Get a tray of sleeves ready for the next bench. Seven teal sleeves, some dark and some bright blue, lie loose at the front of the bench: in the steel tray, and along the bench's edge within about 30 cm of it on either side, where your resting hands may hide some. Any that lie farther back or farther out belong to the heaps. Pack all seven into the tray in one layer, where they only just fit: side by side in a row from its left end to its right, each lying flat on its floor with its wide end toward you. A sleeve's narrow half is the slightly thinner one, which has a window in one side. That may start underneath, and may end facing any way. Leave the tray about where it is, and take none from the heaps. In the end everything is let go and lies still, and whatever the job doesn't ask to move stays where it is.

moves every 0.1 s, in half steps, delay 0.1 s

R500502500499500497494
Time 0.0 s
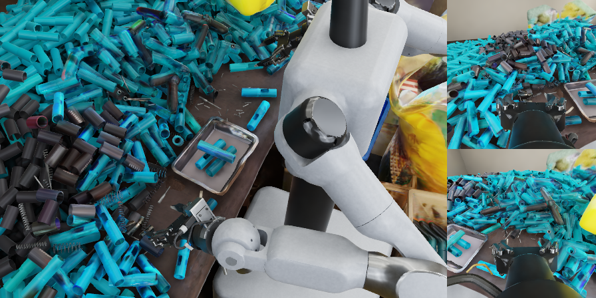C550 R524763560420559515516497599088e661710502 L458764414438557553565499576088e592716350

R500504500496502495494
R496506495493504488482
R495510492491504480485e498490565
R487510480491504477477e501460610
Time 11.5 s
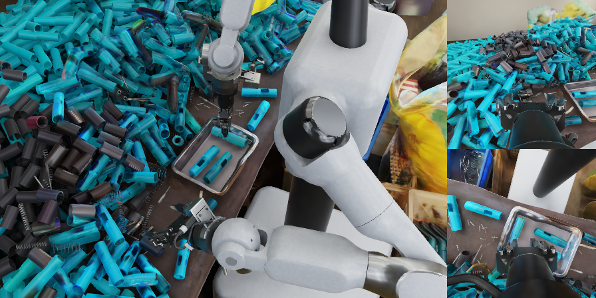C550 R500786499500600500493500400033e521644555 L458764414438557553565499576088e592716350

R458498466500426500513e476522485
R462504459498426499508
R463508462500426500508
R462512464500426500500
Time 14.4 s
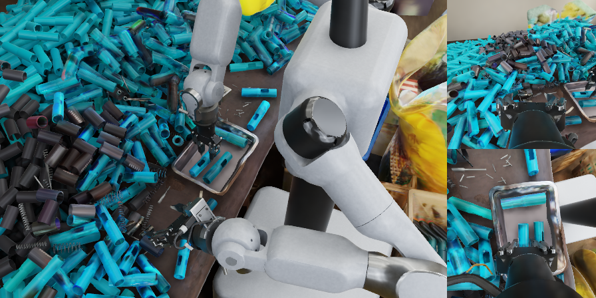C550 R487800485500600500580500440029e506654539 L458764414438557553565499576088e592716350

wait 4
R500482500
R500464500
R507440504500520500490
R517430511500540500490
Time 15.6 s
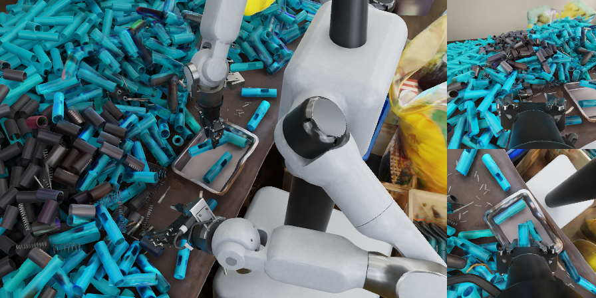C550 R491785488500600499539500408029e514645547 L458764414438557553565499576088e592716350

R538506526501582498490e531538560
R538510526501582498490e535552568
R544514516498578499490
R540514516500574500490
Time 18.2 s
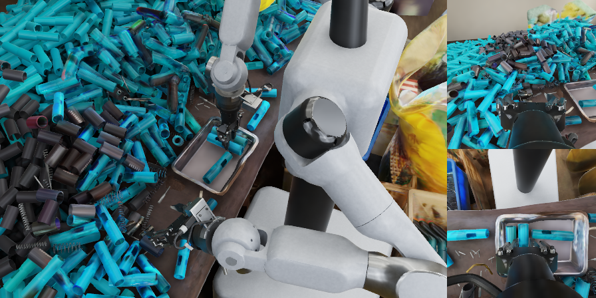C550 R503798496500600500450500413029e520661561 L458764414438557553565499576088e592716350

R505506515
R504502509500500500514
hold
hold
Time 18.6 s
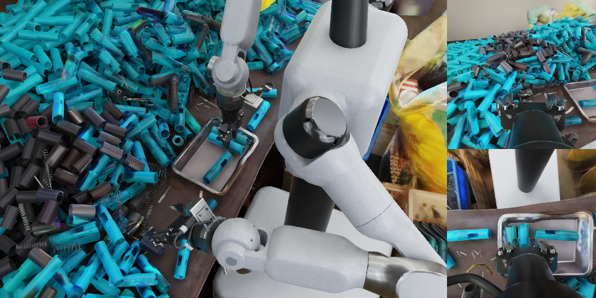C550 R504799498500600500450500414035e521661561 L458764414438557553565499576088e592716350

R497498501500500500492
R497498501500500500490
R497498501500500500492
hold
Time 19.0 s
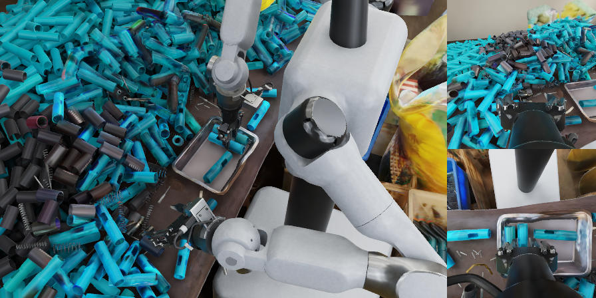C550 R504799498500600500450500414033e521661561 L458764414438557553565499576088e592716350

hold
hold
R499482502
R500464500
R495446490500516500500
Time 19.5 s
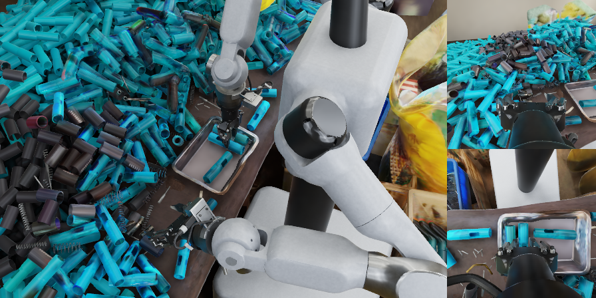C550 R503798498500600500450500414032e521660562 L458764414438557553565499576088e592716350

R494436480500532500500
R486452470500552500500
R485476464500566500500
R485494460500572500509
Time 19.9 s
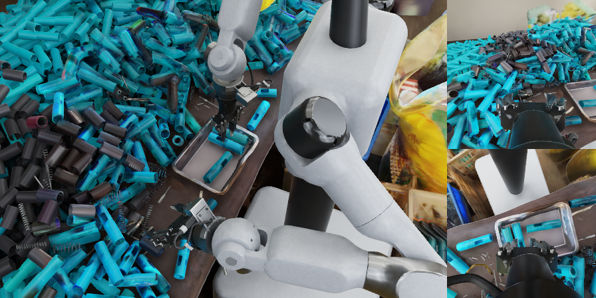C550 R501786494501600501426501433032e523656562 L458764414438557553565499576088e592716350

R485500460500572500509
R484502459499570502513
R478502467502570501508
R471502479508580503508e441380358
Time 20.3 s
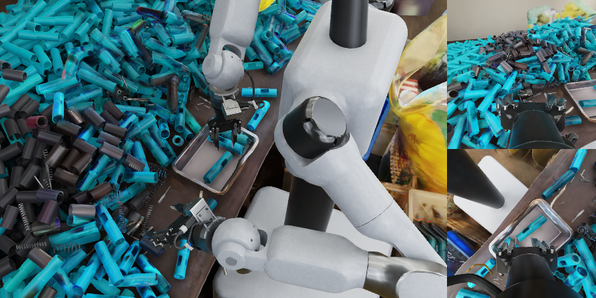C550 R500786484502600497403501475043e517655555 L458764414438557553565499576088e592716350

R466504478508588503500e453416373
R464508475508594503500e460454399
R465514473508598503500e467496433
R473520476508582503500e470518457
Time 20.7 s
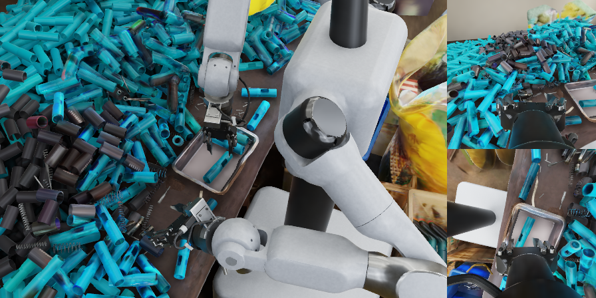C550 R496787478501600498403502525049e509643538 L458764414438557553565499576088e592716350

R483524475504566500500e475530472
R492518483500530500500
R496512495500508500500
R500508500
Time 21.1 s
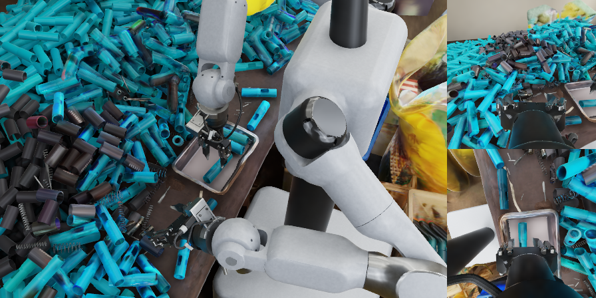C550 R492790474500600500418500558049e505646532 L458764414438557553565499576088e592716350

R503504499
hold
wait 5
R502516501
R503530502500498500500
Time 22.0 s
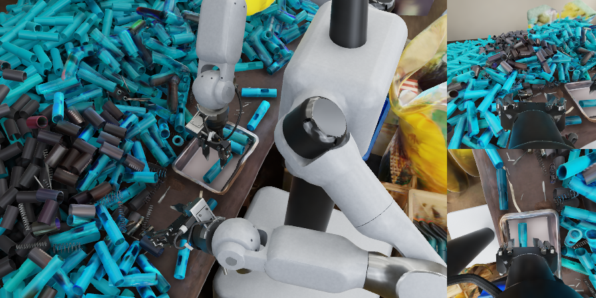C550 R492791474501600500419500558049e504647532 L458764414438557553565499576088e592716350

R503536502
R502536504
R501530503
R499522502
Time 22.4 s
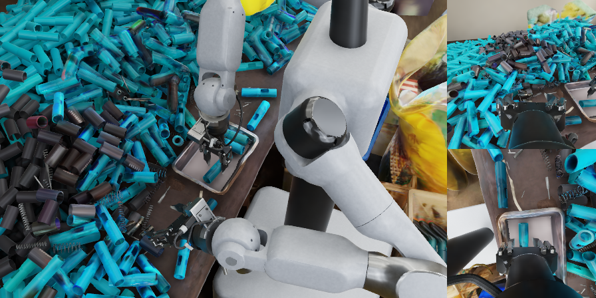C550 R493798475501600500418500558049e503653532 L458764414438557553565499576088e592716350

R498510499499500502470
R497502501499500502470e502510511
R499498502500500500479
R501498498500500500491
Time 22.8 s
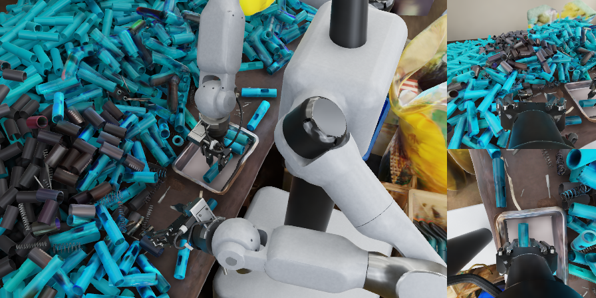C550 R493800475500600500418500558029e502655533 L458764414438557553565499576088e592716350

R499498497500500500491
R502498497500500500491
hold
hold
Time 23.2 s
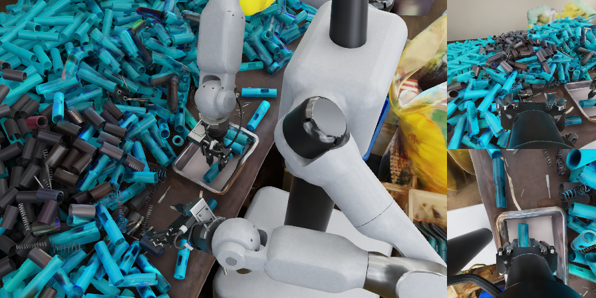C550 R493800475500600500418500558029e503655533 L458764414438557553565499576088e592716350

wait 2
R500482500
R500464500500498500490
R497440508500480500490
R503428514500464500490
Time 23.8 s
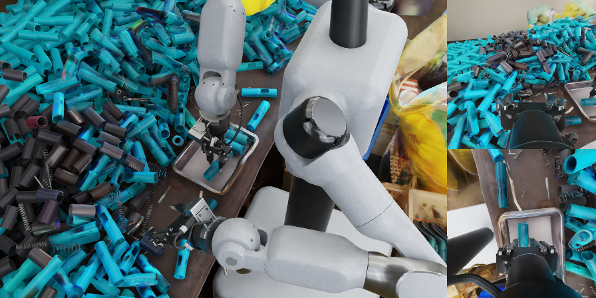C550 R493795475500600500416500555029e504651533 L458764414438557553565499576088e592716350

R503446521499444502490
R509468527500428500490e521432482
R513488535501424498490e514444471
R509494534503422499490
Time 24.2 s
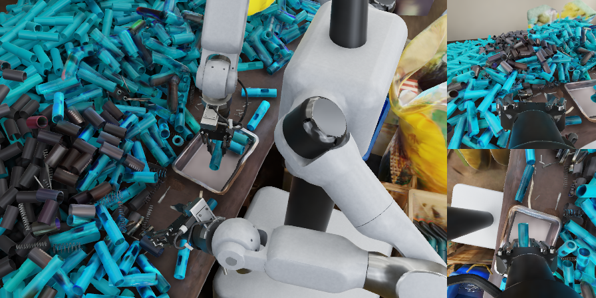C550 R494785478500600499401500513029e508639533 L458764414438557553565499576088e592716350

R512500536503424499490
R511500535502424501490e511488509
R512506536501424498490e509500523
R515510529499424497490
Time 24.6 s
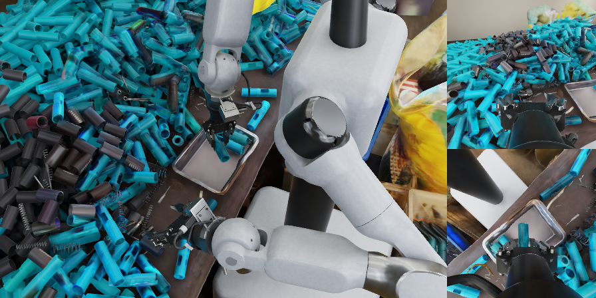C550 R496785484499600500410499456029e510633530 L458764414438557553565499576088e592716350

R514512530501428498490
R510510533503432499490e505508522
R507508523502454501490e508526548
R507508507498478499490
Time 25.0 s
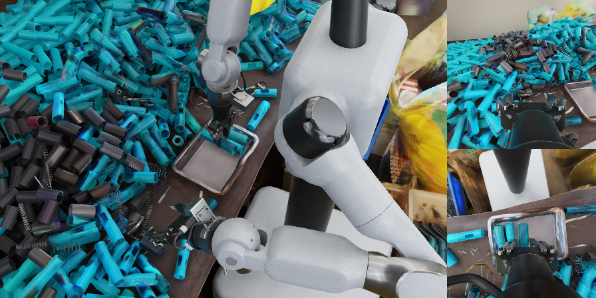C550 R497787490500600500443500418029e511633531 L458764414438557553565499576088e592716350

R507504500499490497490
R502502504e501510513
R500502504e502510515
hold
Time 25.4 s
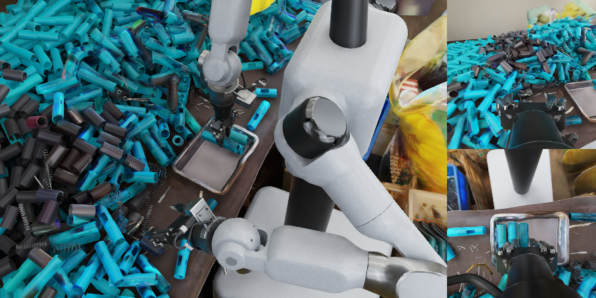C550 R499788490501600500450501414029e512635535 L458764414438557553565499576088e592716350

hold
R496500502
hold
hold
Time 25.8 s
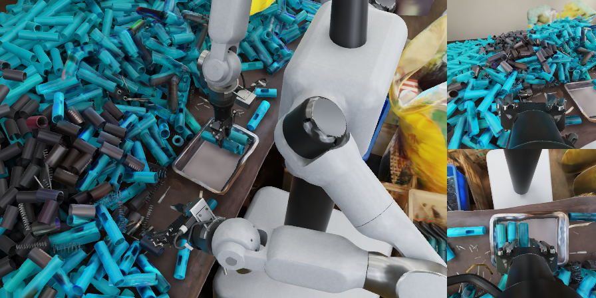C550 R499788490501600500449500414029e512636536 L458764414438557553565499576088e592716350

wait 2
R499512502
R496522502
R499534502e494554539
R499538502e496568550
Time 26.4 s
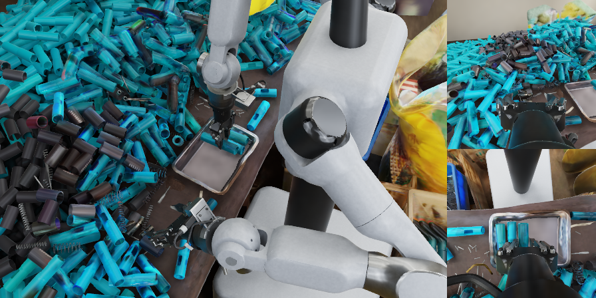C550 R498790491501600500449500414029e511637536 L458764414438557553565499576088e592716350

R503536495
R499530494
R500522500e506546535
R504516505e515548547
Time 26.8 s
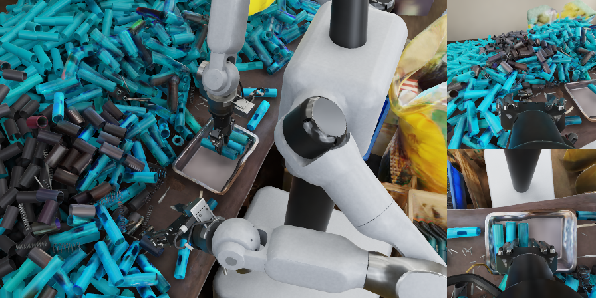C550 R498797491501600500450501414029e510648543 L458764414438557553565499576088e592716350

R507508504
R506502506
R504500505499500502514e515520529
R504498500e516526531
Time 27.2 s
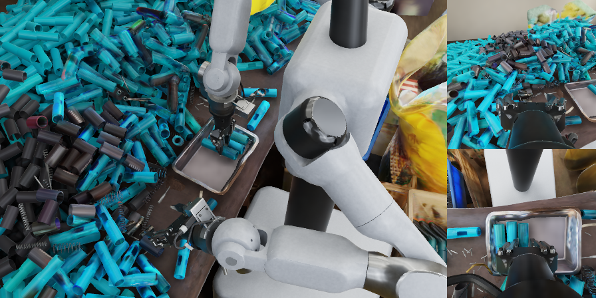C550 R498799493500600500449500414030e512654549 L458764414438557553565499576088e592716350

R506500494
R503500495500500500492
R504500498500500500490
R505500496500500500492
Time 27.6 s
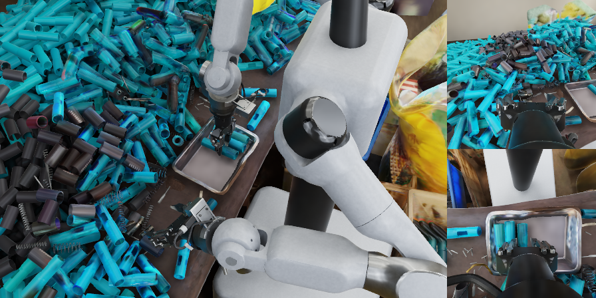C550 R498799493499600500449500414039e514657552 L458764414438557553565499576088e592716350

hold
hold
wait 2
R500482500
R502464501
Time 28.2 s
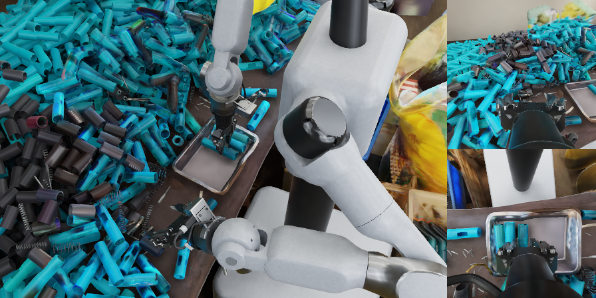C550 R499798492500600500449500414032e514656553 L458764414438557553565499576088e592716350

R509444520500518500500
R522434536500536500500e567474562
R537452557500558500500e588492582
R552474564497574501500
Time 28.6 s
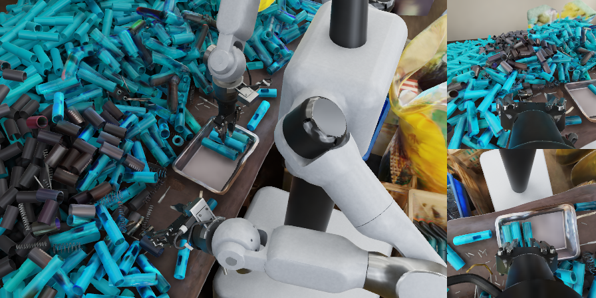C550 R502788497500600500433500426032e524652561 L458764414438557553565499576088e592716350

R558490573498578499509
R560496574498578499509
R558502573500580500513
R563504571498580499508
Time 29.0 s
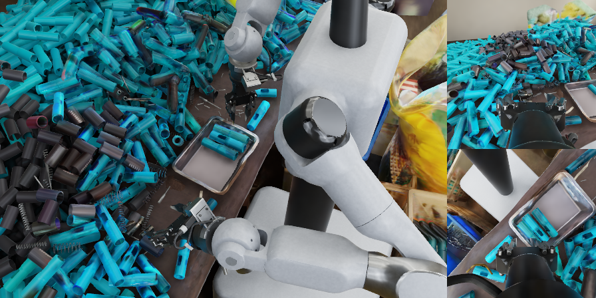C550 R512786513499600500403499475040e545654576 L458764414438557553565499576088e592716350

R562510570498580499508e554432501
R555512581501578498500e543426492
R545516574504564498500
R538520555501552498500
